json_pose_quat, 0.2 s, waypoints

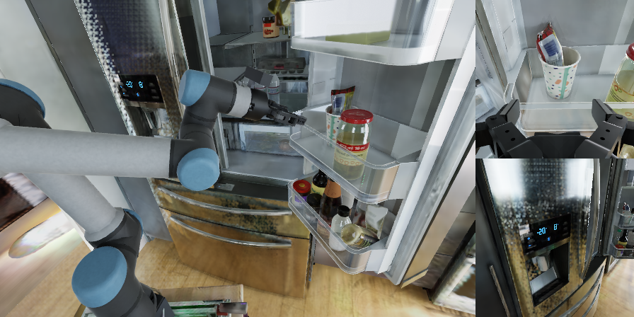R 435 -381 442, 59 -67 -45, -75 -66 0, 85. Camera -158 -469 705, 76 34 -55, 34 -93 -11
{"arm": {"position": [0.435, -0.381, 0.442], "rotation": [0.216, 0.776, -0.350, 0.479], "gripper": 0.085}}

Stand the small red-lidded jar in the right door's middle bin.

{"arm": {"position": [0.412, -0.341, 0.402], "rotation": [0.217, 0.775, -0.349, 0.481], "gripper": 0.073}}
